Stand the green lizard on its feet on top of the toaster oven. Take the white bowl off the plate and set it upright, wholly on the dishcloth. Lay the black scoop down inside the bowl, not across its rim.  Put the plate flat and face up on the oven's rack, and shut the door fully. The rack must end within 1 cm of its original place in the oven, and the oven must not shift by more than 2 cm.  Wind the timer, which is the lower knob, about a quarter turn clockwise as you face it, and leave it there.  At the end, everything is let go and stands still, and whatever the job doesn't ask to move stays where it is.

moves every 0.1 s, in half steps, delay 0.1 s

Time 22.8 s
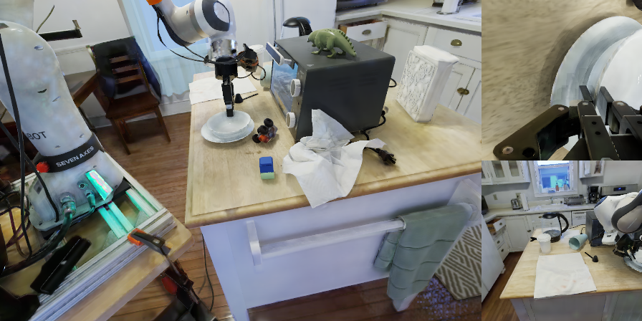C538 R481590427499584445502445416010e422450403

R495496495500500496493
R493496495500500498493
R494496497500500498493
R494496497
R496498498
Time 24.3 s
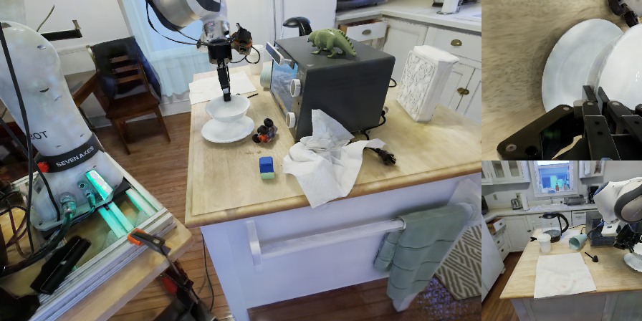C538 R480577434508585448508447415006e415444398

R435478658492414503494
R438490670492410501494
R449498677494410501494
R457506682494410501494
R462514685492412503494
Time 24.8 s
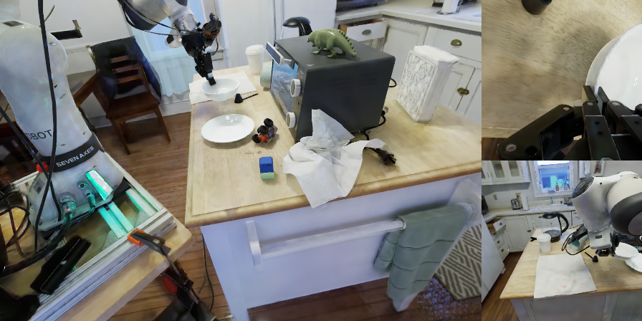C538 R465574462535584458549446432006e407444402

R464518689492412503494
R465520693492414501494
R465522695494414501494
R469528684494422501494
R470532670494428499494
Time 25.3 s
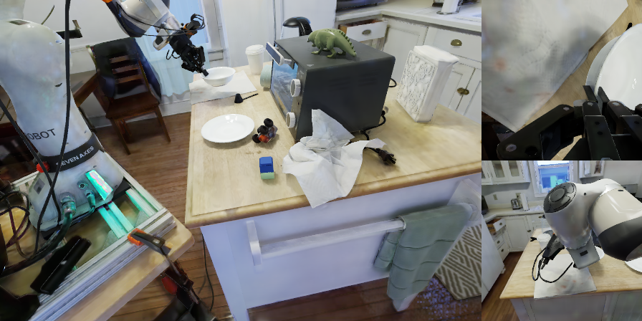C538 R455576495553583483577445469006e405449412

R479544645494440499494
R486554623494450499494
R496562590494466499494
R503564565494478499494
R509554543494488499494
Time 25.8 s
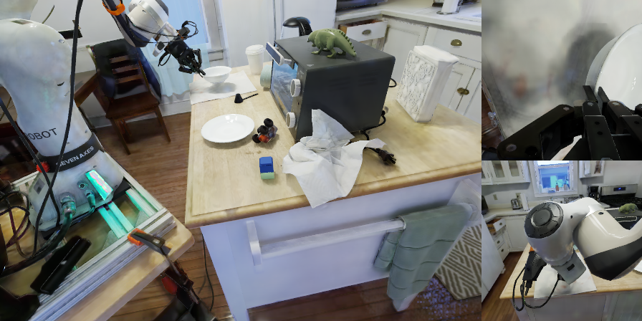C538 R450583515556583500583444496006e406456421

R510540531496494500494
R513526528
R513518526e520524518
R514514522e518522514
R512514520
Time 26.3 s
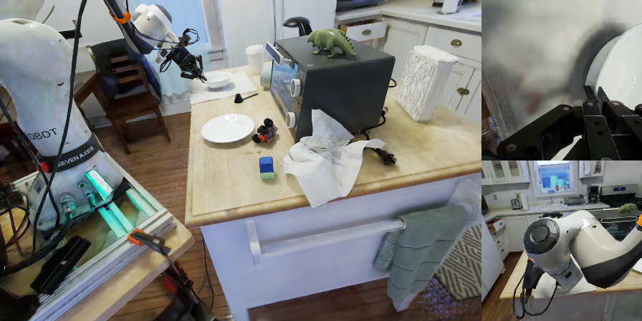C538 R449589517556583501583444500006e407460425

R512512518500500500531
R512508516500502500531
R512508516500502500528
R510508515500502502520
R511510513500502502511
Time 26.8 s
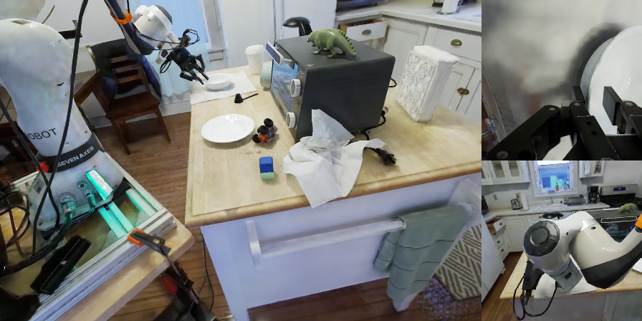C538 R449589518556582502582443502030e408461425

R509510511
R507508507
R504506502
hold
hold
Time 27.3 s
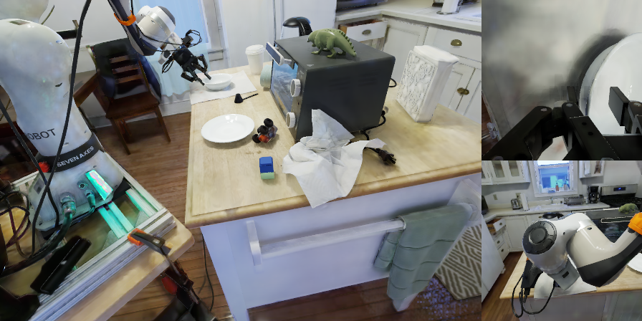C538 R451591520555583502583445500037e410463426

R498496498
R500496498
R500496498
R500496498
R500496498
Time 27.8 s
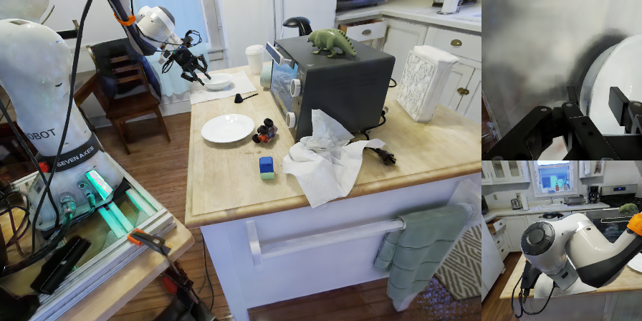C538 R451591520556583501583444501037e410463426

R500496498
R500496498
R500496498
hold
hold
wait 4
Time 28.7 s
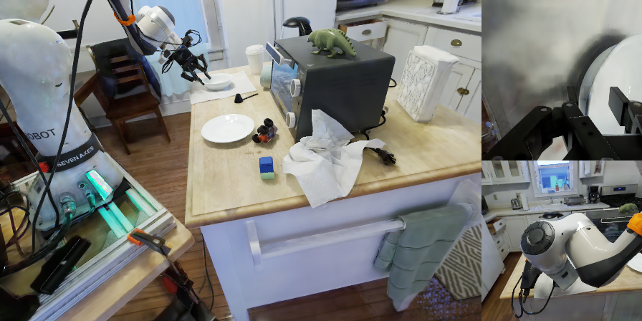C538 R451591520556583501583444501037e410463426

hold
R498502496
R498502496
R498502496
R498502496
R498502498
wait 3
R486482498
R474462499
R469442488502508502500
R468428478505514505500
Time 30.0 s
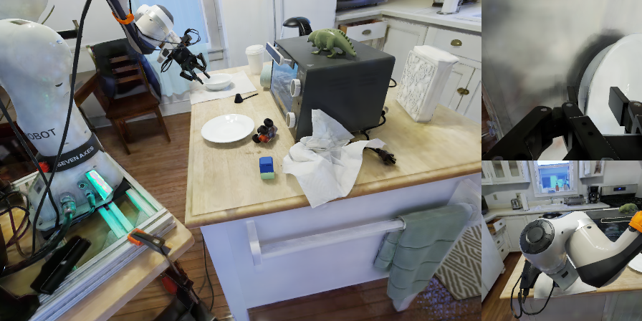C538 R449588520556583501583444500037e409461425

R503432444515534512516
R536442414522552521516
R579458376533576528512
R609470356542590533500
R623476347550598536500
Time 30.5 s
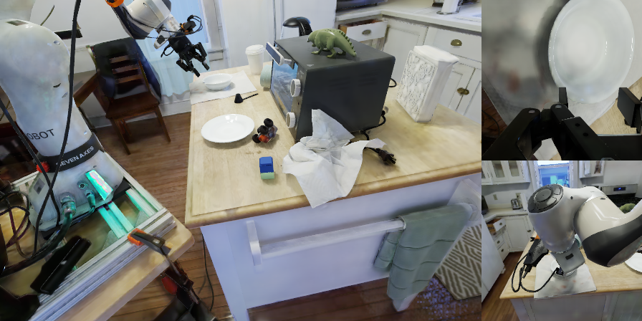C538 R453578508547588495584454472053e408452415

R623478343552602538500
R614482350552602536500
R607484359550600534500
R583508395539578525500
R563528429530558518500
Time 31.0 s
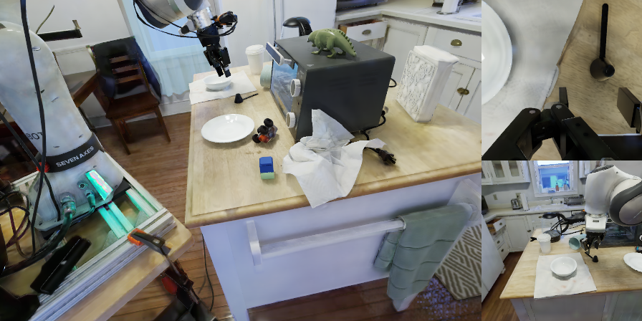C538 R478575479522598499554488417053e414444398

R530530469519532508500
R510522497511516505500
R502512514508506501500
R504506519506504501500
R506506519506502499500
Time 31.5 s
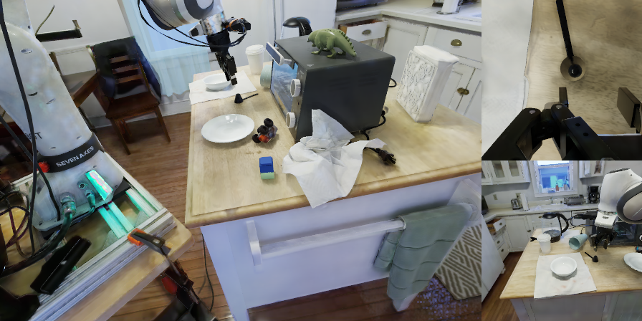C538 R483578470516599504538497408053e416443394

R504506519506502499500
R504506517
R505506511
R505504505
R508502503
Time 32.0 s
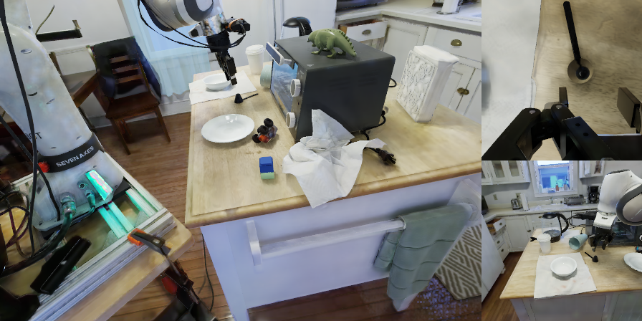C538 R483578473516598506537500407053e416443395

R506500501
R506498503
R504498502
hold
hold
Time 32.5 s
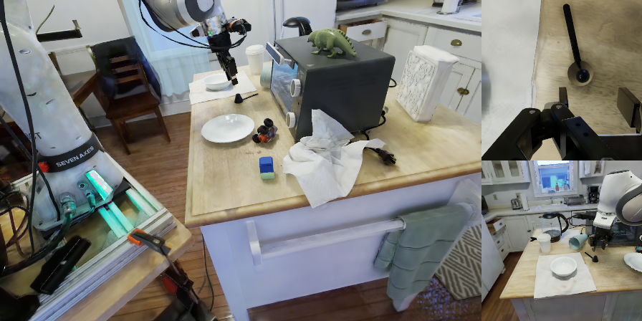C538 R484578473517598507537500407053e417444395

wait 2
R504520500
R506542501
R512572503
R517594506
R521592507
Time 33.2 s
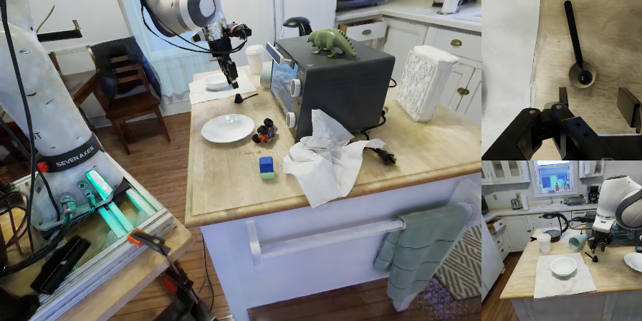C538 R484584473516598506537500407053e420446397

R521580509
R515550510
R511524509
R507506507
R505496505
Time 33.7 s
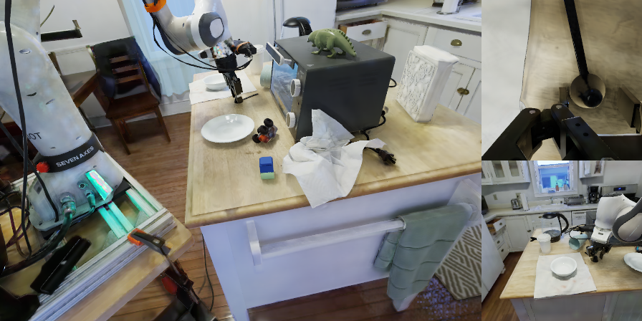C538 R486596473515599506537500407053e427452403

R504494502
R502496500
R500498498500500500460
R498498498500500500460
R498498496500500500460
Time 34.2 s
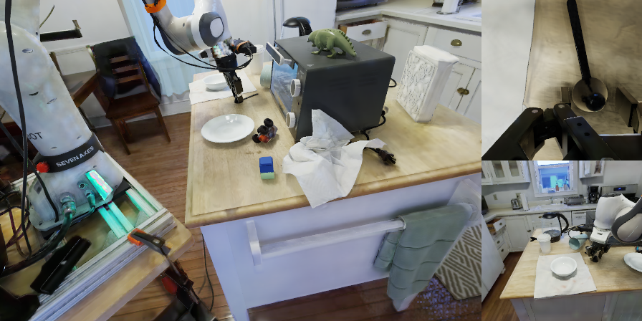C538 R486596474516598506537500407044e426452404

R498498498500500500460
R498498498500500500469
R498498498500500500469
R498498498500500500469
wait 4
R498476498
R496456500
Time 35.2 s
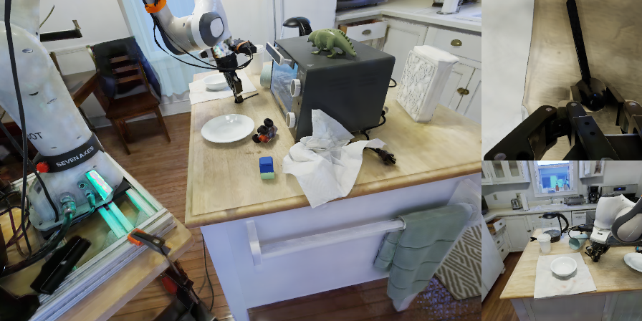C538 R487596474517598506537500407031e426452403

R487432511502496498490
R473418521502490498490
R448412550504480496490
R429412574507470493490
R408422600511460489490
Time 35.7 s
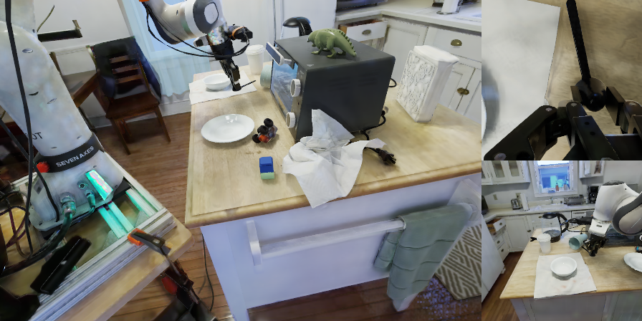C538 R485584481520597512542502409031e421448400

R398434617512452485490
R404456618514450485490
R414476613514452485490
R432504599514458485490
R445524590512462487490
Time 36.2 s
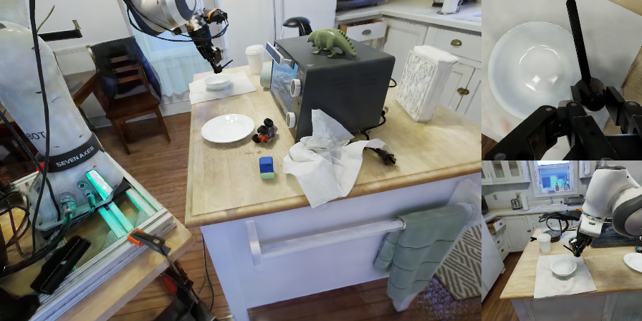C538 R466572502524593527565505424031e414445400

R469532563509476491490
R491530541504488496490
R507520525
R516512520
R514508516
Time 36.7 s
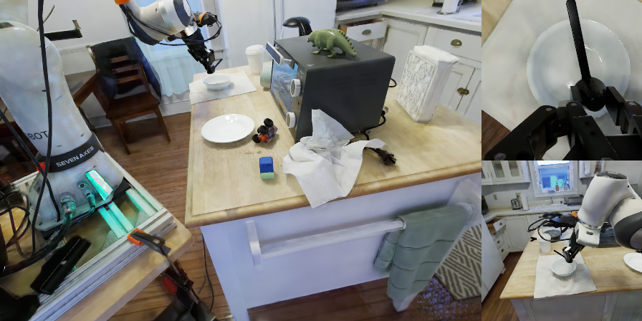C538 R459575510524591534575505434031e413447405

R512508516
R509510513
R505508511
R503506506
hold
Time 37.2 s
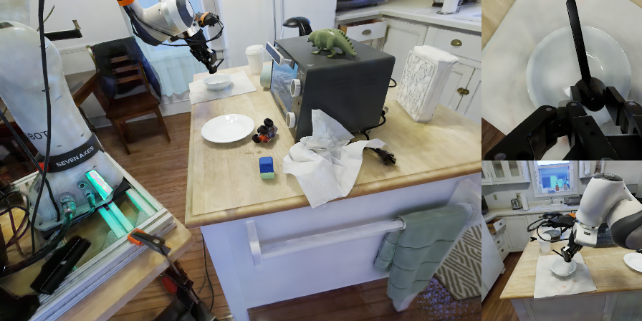C538 R461576512524591534575505434031e414448406

hold
R498496498
R498496496
R498496496
R498496496
R498496496
R498496496
R498498496
R498498496
R498498496
R498498496
R498498496
R498498496
R498500496
R498500496
hold
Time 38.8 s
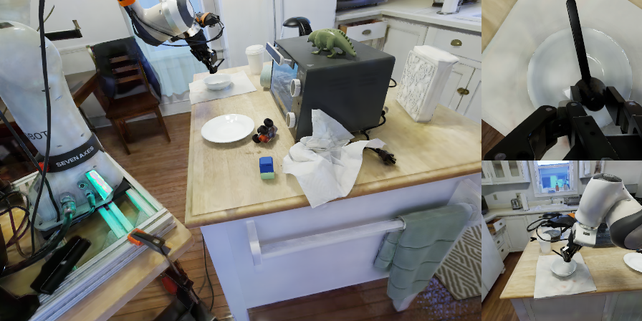C538 R461576512524591535575505434031e415448406

hold
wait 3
R498514502
R496526504
R496548504
R495568507500502500490
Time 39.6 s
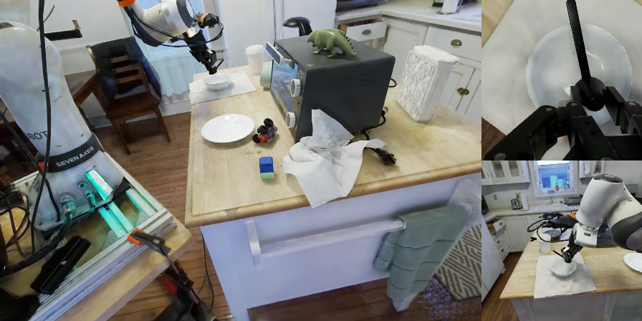C538 R460576511524591534575505434030e415449407

R499572510
R498570514
R502554518
R508540521
R510530521
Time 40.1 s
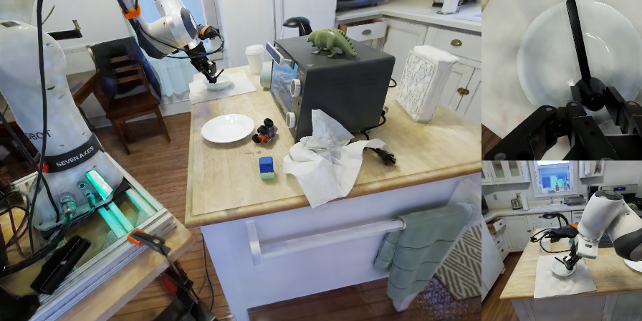C538 R459586510523591534574505433030e416452411

R510524521
R510522521
R508520519
R508516519502500498514
R508514519502500498511
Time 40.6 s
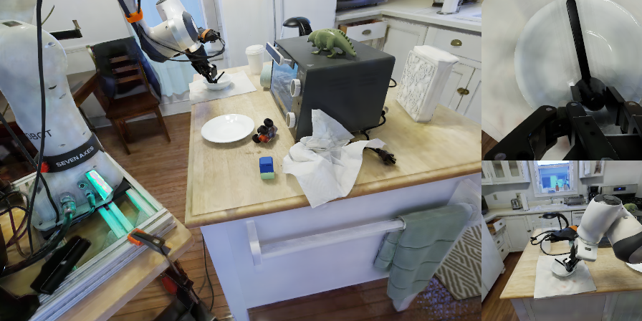C538 R459589510523591534574506433030e416454414

R510512519502500498511
R508512517
R508512517
R506512515
R505510513
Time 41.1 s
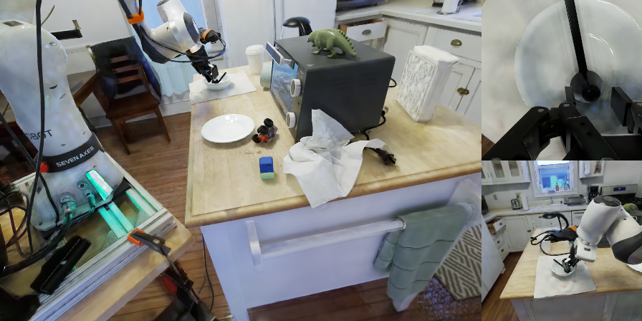C538 R459589511524591534574506433041e416454415

R503506508
R502502504
R502498500
R500496498
R500496496
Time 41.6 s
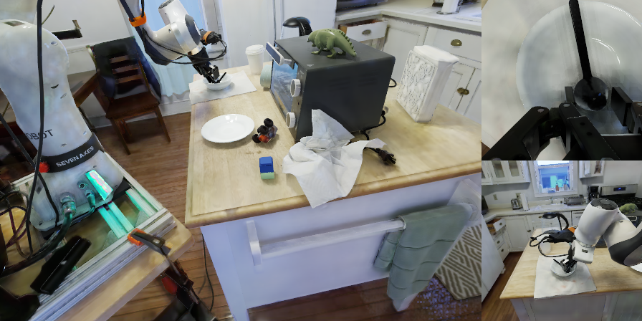C538 R460591513524591535574506433041e416456417

R498496496
R498496496
R498496496
R498496496
R498496496
R498496496
R498496496
R498498496
R498498496
R499498494
R498500496
R498500496
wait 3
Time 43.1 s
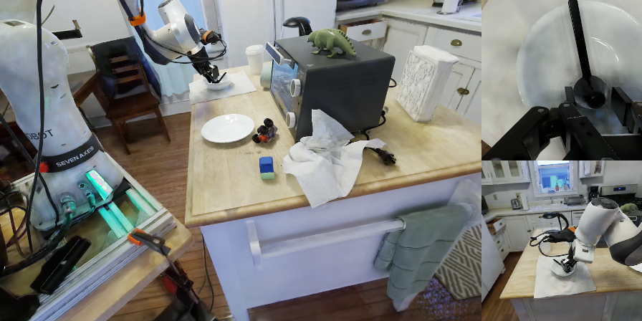C538 R460590512524591535574506433041e415455415

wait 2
R495480493
R490462485
R494432467500510502500
R502410448502520504500
R534392417505554511485
R559384392508584517485
R583386373511608523489
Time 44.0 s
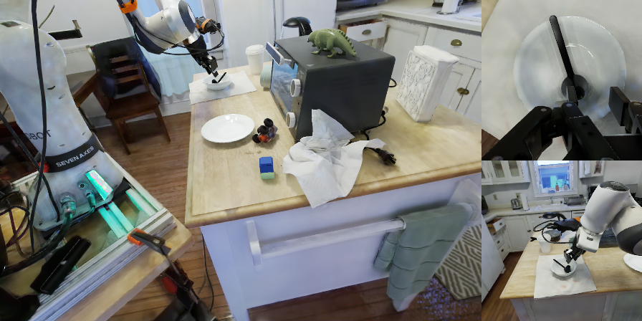C538 R463578506527590534563511423033e413448406

R594390364515622526500
R601394363519630528500
R600398365519632528500
R600400369521632531500
R599400375521632531500
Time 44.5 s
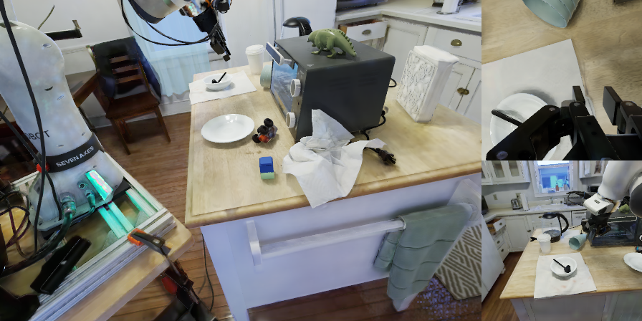C538 R483557482535592520489525404026e406439388

R602400381523632531500
R606400387523632531500
R607408396523630529500
R608418402521628529500
R591454428517604524500
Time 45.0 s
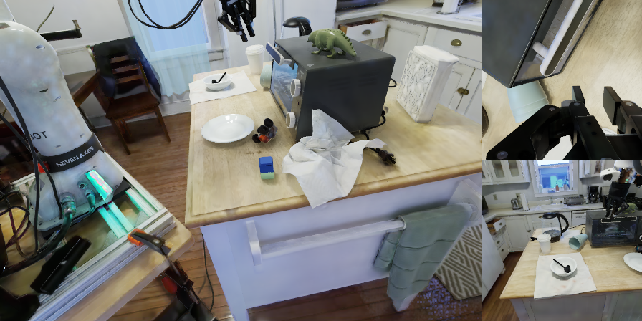C538 R504539456529596505418528450026e403436378

R576486454514578522500
R546508489508546515500
R527518511503524510500
R511516523501510508500
R505510525499504506500
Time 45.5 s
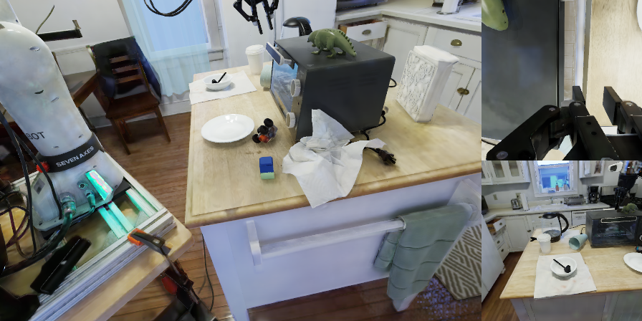C538 R515535445523597502403523489026e406436378

R503504525501502506500
R503502523501502506500
R502502520
R502502516
R501502510
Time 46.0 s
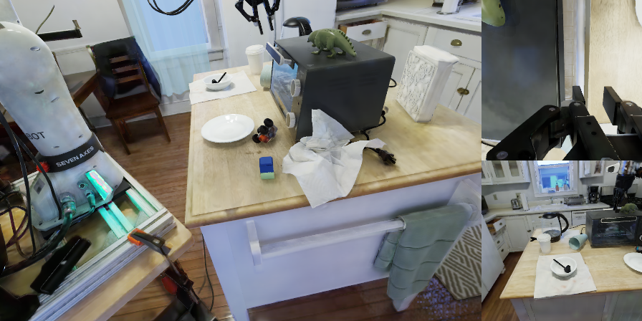C538 R515535447521598502403521492026e408437380

R502502502
hold
R499500494
R499498494
R499498494
R498498496
